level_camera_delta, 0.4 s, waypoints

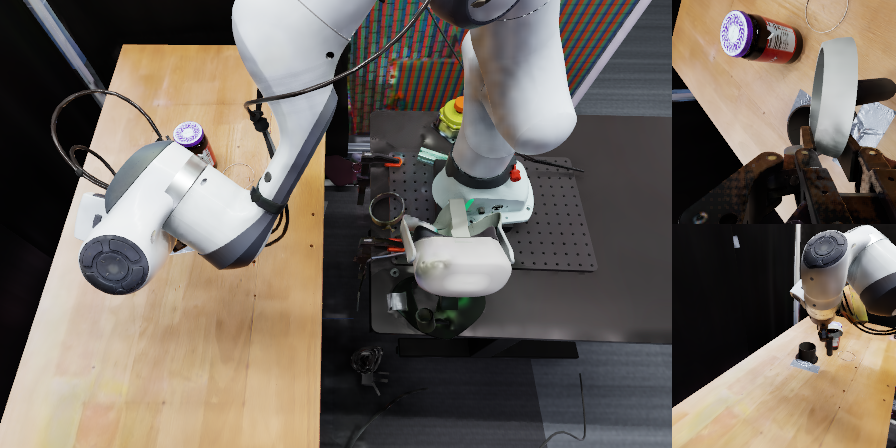R -299 674 381, -20 74 64, 44 65 -62, 19. Camera 884, 0 89 46, 100 0 0

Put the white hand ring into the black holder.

R403512536501474504482
